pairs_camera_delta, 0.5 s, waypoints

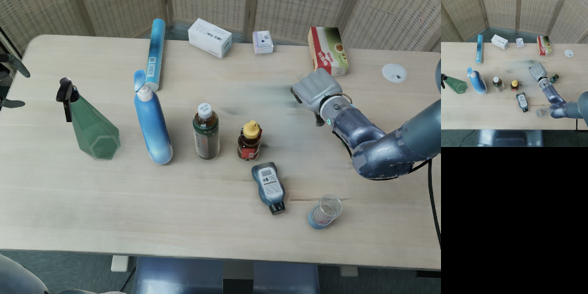R 215 -85 826, -15 53 84, -48 -78 40, 64, tips -45 81 122, -60 136 133, -60 81 85, -71 68 75, -75 71 47. L -420 -123 730, 69 22 69, -4 -94 34, 58, tips -10 83 127, 3 134 140, 8 93 80, 28 73 79, 50 83 86. Camera 848, 0 -46 -89

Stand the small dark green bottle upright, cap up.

R: position x=+140 y=+24 z=+63 rotation rx=+13.3 ry=+15.2 rz=-15.5 grip=+8 thumb thumb_x=+0 thumb_y=+0 thumb_z=+0 index index_x=+0 index_y=+0 index_z=+0 | L: position x=+0 y=+0 z=+0 rotation rx=+0.0 ry=+0.1 rz=-0.1 grip=+6 thumb thumb_x=+0 thumb_y=+1 thumb_z=-1 index index_x=+0 index_y=+0 index_z=+0 middle middle_x=+0 middle_y=+0 middle_z=+0
